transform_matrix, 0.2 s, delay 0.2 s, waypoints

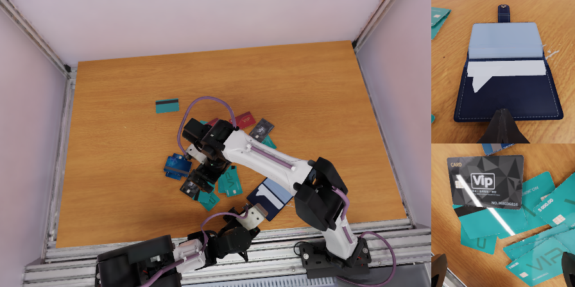R 251 42 72, -19 16 -97, 75 -61 -25, 92. L 145 -84 26, 53 -68 -50, -79 -61 -2, 0. Camera 68 32 864, 34 -1 -94, -9 -100 -2
right matrix: 0.629 0.754 -0.191 0.251 0.777 -0.608 0.163 0.042 0.007 -0.251 -0.968 0.072; gripper: 0.092
left matrix: 0.291 -0.795 0.532 0.145 -0.410 -0.606 -0.681 -0.084 0.864 -0.021 -0.503 0.026; gripper: 0.000

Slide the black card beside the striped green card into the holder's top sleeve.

right matrix: 0.633 0.769 -0.083 0.244 0.774 -0.630 0.069 0.073 0.001 -0.108 -0.994 0.062; gripper: 0.093
left matrix: 0.284 -0.802 0.525 0.146 -0.385 -0.597 -0.704 -0.095 0.878 -0.002 -0.478 0.037
